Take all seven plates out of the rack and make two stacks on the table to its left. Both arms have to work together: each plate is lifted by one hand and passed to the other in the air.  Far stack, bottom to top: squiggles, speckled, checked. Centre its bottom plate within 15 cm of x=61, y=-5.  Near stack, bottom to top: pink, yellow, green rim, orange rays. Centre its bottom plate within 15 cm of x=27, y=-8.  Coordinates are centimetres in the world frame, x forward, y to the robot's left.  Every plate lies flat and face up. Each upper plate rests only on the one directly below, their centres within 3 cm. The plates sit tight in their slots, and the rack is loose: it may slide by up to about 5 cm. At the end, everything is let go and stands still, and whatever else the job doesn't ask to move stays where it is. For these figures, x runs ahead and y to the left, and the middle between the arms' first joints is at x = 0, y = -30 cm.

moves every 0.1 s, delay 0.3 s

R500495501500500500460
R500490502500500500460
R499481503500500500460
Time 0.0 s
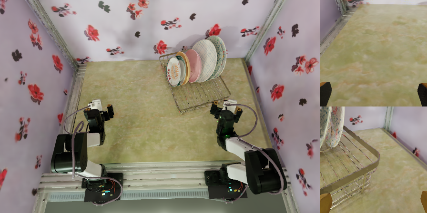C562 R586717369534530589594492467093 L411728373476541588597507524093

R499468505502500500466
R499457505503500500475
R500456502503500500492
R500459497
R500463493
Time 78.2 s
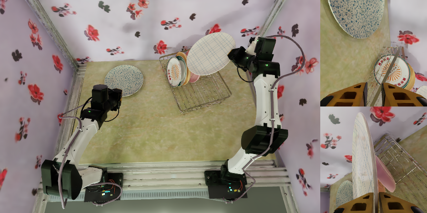C562 R578662404470552580576564486004 L448696374525558577517419556016

R471474488509506507496 L519466478505509499500
R472473487510506508496 L517465477506509498500
R474472486511508509496 L516466475505509498500
R470476482511509511496 L522463470506511498500
R475473485511507510496 L517467474505509498500
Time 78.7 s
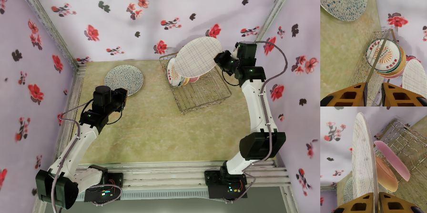C562 R563665401469553579571568482004 L457686369534552578521414547016

R476472484511507511496 L514468475505508498500
R477472483512509512496 L511471474504508498500
R473475479511510513496 L514470471505509498500
R479473483511507511497 L509473475504507498500
R480471483512508513496 L507474477504507498500
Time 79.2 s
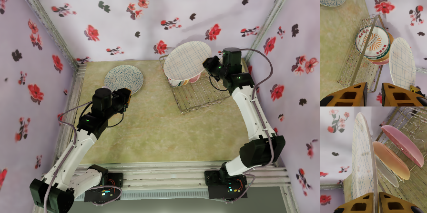C562 R549668396469552579565572478004 L464676362543544579523410538016

R482473481512510514496 L506476478503506498500
R479476475512511516496 L508476476503507498500
R474477471512509518496 L507477477503506498500
R477476470512509520497 L503478480503505498500
R482475473512511520496 L501481482502504499500
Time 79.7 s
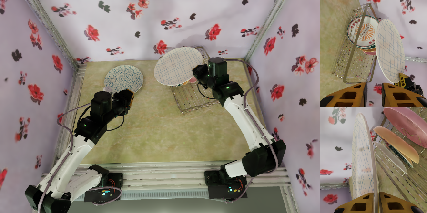C562 R536672388469551580559577474004 L469670357549538578523408531016

R486474474512511521496 L500485485501503499500
R489473476512511521497 L499487487500503500500
R493473479511510520496 L498489488
R499471486511510518496 L498489489
R502471490511510517496 L498490489
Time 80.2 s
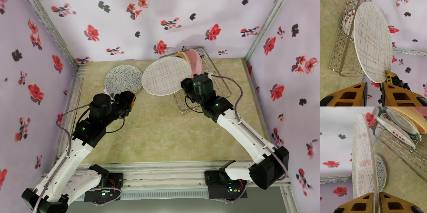C562 R523676374465547581548583472004 L471666353553535577522406527016

R503472491511509516496 L498490490
R504473490510508515496 L498491490
R503473490510507514496 L499495493
R504472492510507514496 L500500496
R506472495510506513496 L501503499
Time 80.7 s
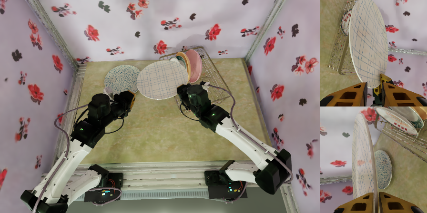C562 R519678368465543583539588471004 L471664352554535577522406527016

R506473495509506512496 L501502501
R506473494509506512496
R505474492509506513496
R506474493509505512496
R508473496509505511496
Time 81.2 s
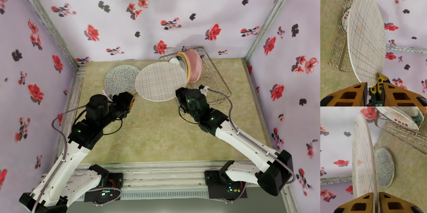C562 R517678366464541584535589471004 L471663350555535576523407527016

R509472499509506510496
R509472500509506510496
R508472499509505510496
R508473499509505510496
R506474499508504509496
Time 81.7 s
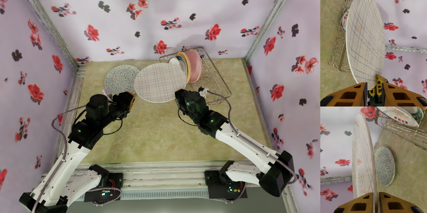C562 R516679364464540584532590471004 L471663350555536576523407527016

R503480501506503507496
R501489502504501504496
R499497502
hold
R499503500
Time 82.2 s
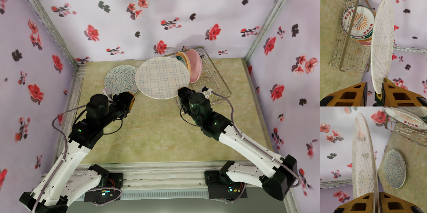C562 R518672364465531588524594476004 L471664350555536576523407527016

R500504500
R500504500
R499502500
R499501500
hold
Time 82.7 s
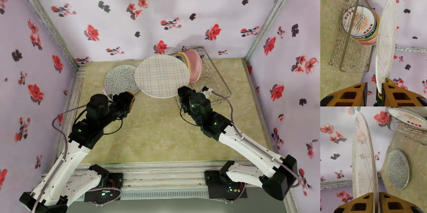C562 R518671364465530589523595477004 L471664350555536576523407527016

hold
L505502506500503499534
L509506511499507498534
L516511517498509498518
L517512519498510498500
L514506513499508498500
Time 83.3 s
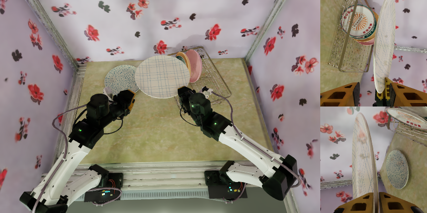C562 R518672364465530589523595477004 L472664351556536575523407527041

L512502511501505498500
L511498510502503498500
L509498509502501498500
L508501509
L508502507
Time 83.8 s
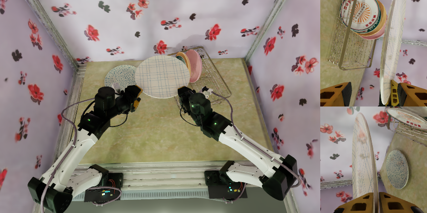C562 R518672364465530589523595477004 L477669357562538568525408529050

L508502507
L508503507
L506502508
L506502508
L505502508
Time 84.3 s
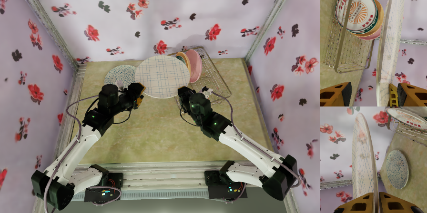C562 R518672364465530589523595477004 L480670360563536568524407527050

L504501505
L502501504
L500499503
L499500502
L499501502
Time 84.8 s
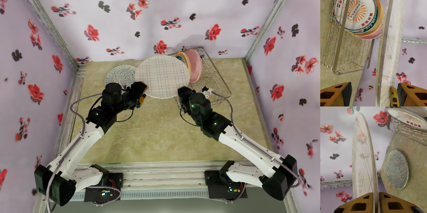C562 R518672364465530589523595477004 L483671363564536567525407526050

L499502502
L499502502
L499502502
hold
hold
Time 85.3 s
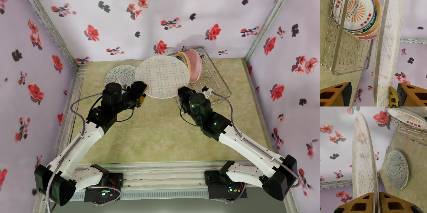C562 R518672364465530589523595477004 L483670363564535568524406526050

hold
hold
L500500499500500500460
L500500499500500500460
L500500499500500500469
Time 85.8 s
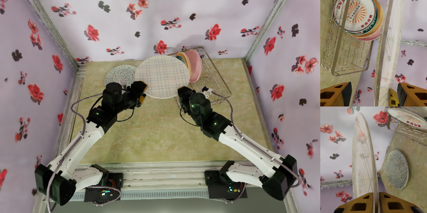C562 R518672364465530589523595477004 L483671363563536569523407527050

L500500499500500500490
hold
hold
hold
hold
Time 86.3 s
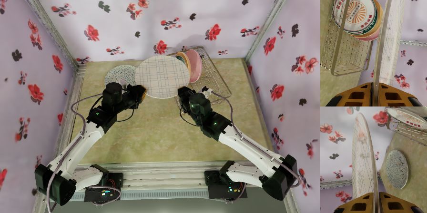C562 R518672364465530589523595477004 L483670364563536569523407527004

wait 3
R503496490500500500519
R506493481500500500519
R512488469500501499514
R519488460499501496500 L499498501
R520492466499502496500 L499498501
R519496487500504489500 L493505509502498502497
R517510508499507479500 L489510517501495501497
R513523519497507471500 L484519525501491501497
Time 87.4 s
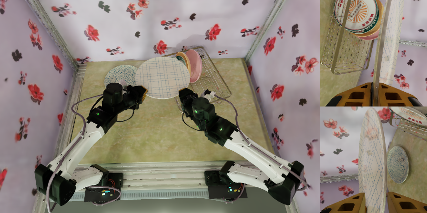C562 R519666356462527588523595481022 L483671363563537568523407529004

R512529523496506469500 L478525532501488500497
R515528522496506470500 L476522534502487499497
R515525520496505472500 L475516534504486498497
R515523519496505473500 L474510534505486497497
R515524519496505473500 L473510533506486496497
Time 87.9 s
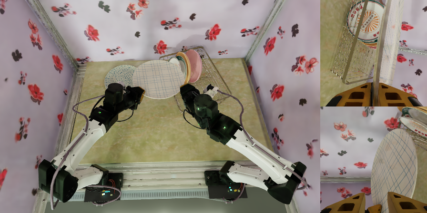C562 R521660359468526591535593486022 L478681368556543570525410536004

R514525514495504477500 L479504527506488496497
R514526514495504477500 L477506525505488496497
R515526515494504476500 L476508525505488496497
R515525519494504474500 L470512527505486496497
R514525514494504478500 L475509523505488496497
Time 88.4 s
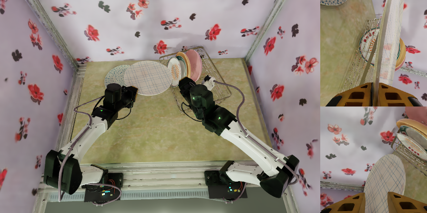C562 R523660367476529592552584487022 L468692377543546577522411541004

R515527514493504477500 L474510521505488496497
R516527515493504476500 L473509521506488496497
R517527519493504475500 L468512524506486496497
R516527514493504478500 L473509520505488497497
R516529513492504477500 L473510519505489497497
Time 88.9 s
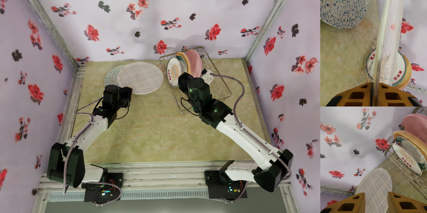C562 R524661374482532593566574488022 L459700382532548582518412545004

R517528515492504477500 L473511519506490496497
R519528519491504475500 L468515521506489496497
R518529513491504478500 L474511518506491497497
R518530514491504476500 L474512517506493497497
R520531517490503474500 L475511518507494497497
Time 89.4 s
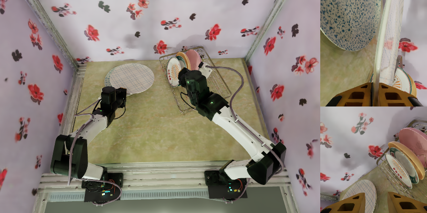C562 R526662382489534594578562487022 L449710387522549584513413547004

R521530519490504475500 L475511518507495497497
R524534523488504472500 L477514516507497497497
R526536524487503469500 L481513515507499497497
R529538528486503466500 L487507514508501497497
R532541529485503465500 L491502512508502498497
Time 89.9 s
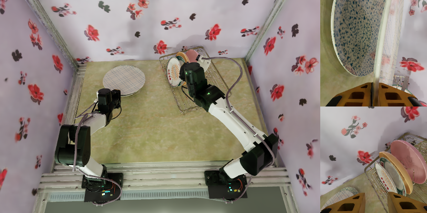C562 R530664390497536593588545485022 L438720392512550586508414550004

R532543527484502465500 L496495509508502498497
R532544526484502465500 L500491507508503498497
R531547523484501465500 L501490506507503498497
R529548519485502466500 L500492504506502498497
R523541511487502473500 L499494504505502499497
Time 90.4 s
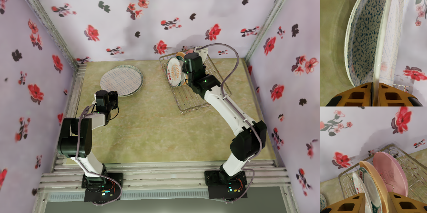C562 R537670404510541591597515482022 L432727394511549586506413549004

R519536508490502476500 L499494503504501499497
R516531507492502479500 L499495503504501499497
R516531507493503481500 L500496502503501499497
R516533504492504484500 L501497502
R515535502492504485500
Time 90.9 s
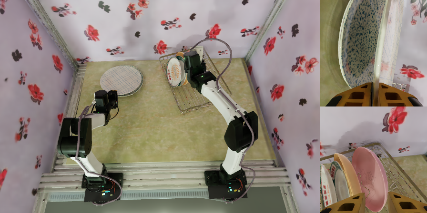C562 R543680411521545587598486484022 L432725395512547587506412547004

R514535500492504486500
R514536499492504487500
R514541498491504487500
R514541497491504488500
R514541496491504488500
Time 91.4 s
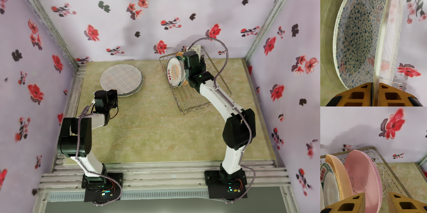C562 R545681415525540588595473485022 L433724396513544589506410544004

R514541496491505488500
R513538496491505489500
R512537495491505491500
R512535494491504492500
R511534493491504493500
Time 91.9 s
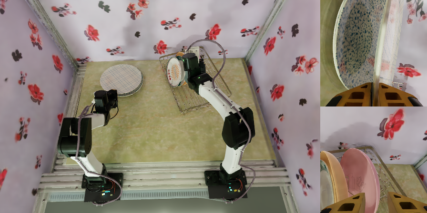C562 R546683416528538588593467485022 L433724396513544589506410544004

R511534493491504493500
R511534493491504493500
R510530494492504494500
R507520496494503496500
R505509497496502498500
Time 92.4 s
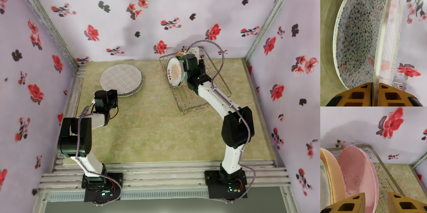C562 R547686416530539587592464484022 L433724396513544589506410544004

R503503497
R502502498
hold
hold
R499498500
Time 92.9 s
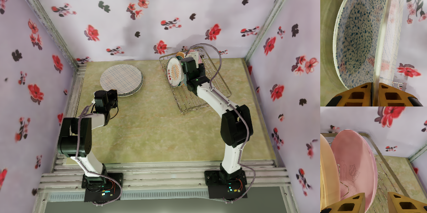C562 R549692415535542584590459484022 L433724396513544589506410544004

R499498500
R499497501
R499497501
R499497501
R499497501
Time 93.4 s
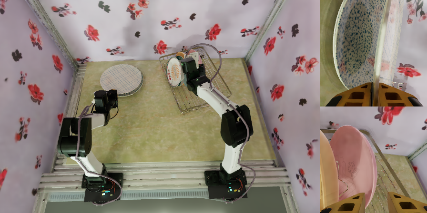C562 R549693414535543583589458484022 L433724396513544589506410544004

R499497501
R499497501
R499497501
R499497501
R499497501
R499497501
R500500503498501501500 L500501507
R501503506496502502500 L501503514
R502508508492504502500 L502505519
R504517507489505502500 L502505520
R506525507487505501500 L501506515
R507528506486504501500 L501507511
R508527506488502500500 L500507507
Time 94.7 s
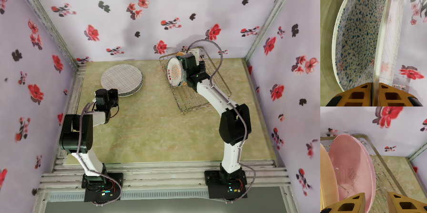C562 R549690417536544582590461482022 L433727399513546588506411546004

R507525506491501500500 L500505507504500500497
R506523506493499500500 L501502507506500500497
R504521509495498500500 L501505505505500500497
R503519510496498500500 L500507503504500500497
R503517511497498500500 L500508501
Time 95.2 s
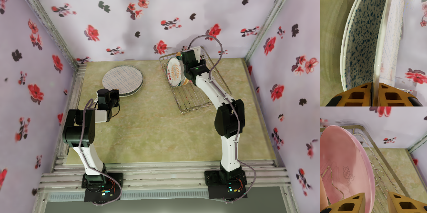C562 R553695421541552575589460480022 L433733401513548587506412548004

R501513509497497500500 L500507500
R500511509498497500500 L500505498
R500509509499497500500 L500505497
R500510510499496500500 L500504497
R499509509499496500500 L500504497
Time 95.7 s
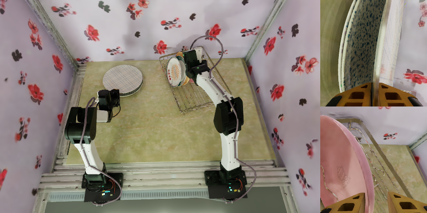C562 R556700424542554573589459479022 L433734403513544589506410544004

R499509510499496500500 L500504497
R500509511499497499500 L500504497
R499508510499497499500 L500504497
R498507508499497499500 L500504497
R498505506500497499500 L500503498
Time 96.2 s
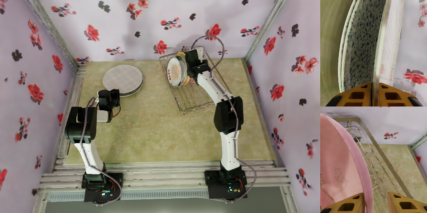C562 R557702425541555573589460480022 L433735403513544589506410544004

R497504505500497500500 L500502498
R497504505500497500500 L500502499
R497505505500497500500 L500502499
R497505504500497500500 L500502499
R498505503 L500502499
